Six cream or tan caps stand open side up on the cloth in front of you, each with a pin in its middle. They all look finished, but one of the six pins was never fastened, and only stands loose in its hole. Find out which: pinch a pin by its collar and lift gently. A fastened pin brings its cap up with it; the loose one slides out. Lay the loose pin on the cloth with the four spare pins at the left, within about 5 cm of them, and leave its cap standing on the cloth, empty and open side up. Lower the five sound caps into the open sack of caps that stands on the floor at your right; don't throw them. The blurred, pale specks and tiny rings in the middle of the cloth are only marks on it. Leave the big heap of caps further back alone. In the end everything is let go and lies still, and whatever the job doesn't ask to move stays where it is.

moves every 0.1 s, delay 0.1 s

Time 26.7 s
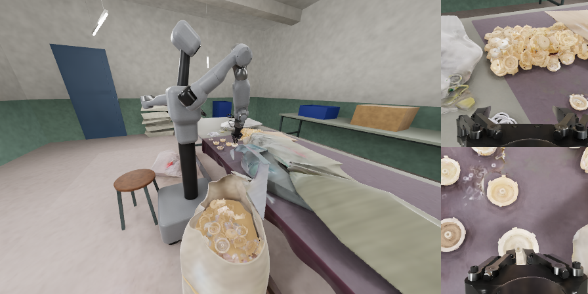C523 R532610523493593537598500519010e527461453 L463568629580559498500496400088e333530573

R499500499
hold
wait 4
R498490492
R495481484500498499500
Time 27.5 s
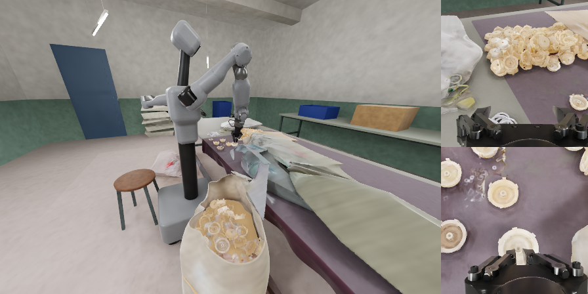C523 R531609523492593537598500519010e525460451 L463568629580559498500496400088e333530573

R491472472500496499500
R487468462499496500500
R487466458499496500500
R486467457500496500500
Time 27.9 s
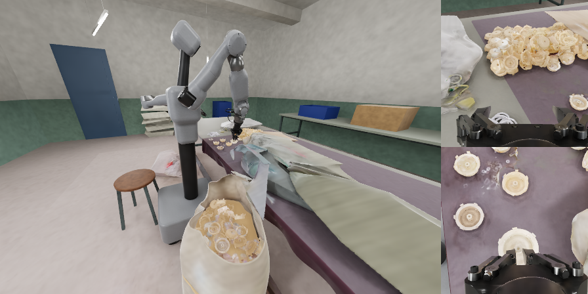C523 R529599512492593536597500524010e517452441 L463568629580559498500496400088e333530573

R487468457500496500500
R486468457500496500500
R487468458500496499500
R487469457500496499500
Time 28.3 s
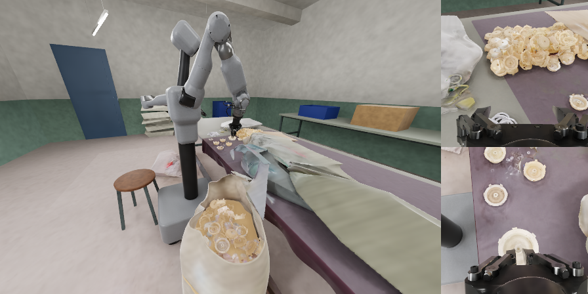C523 R523584491489593534595500532010e495442423 L463568629580559498500496400088e333530573

R488469457500496500500
R488469457500496500500
R489469457500496499500
R489469457500497499500
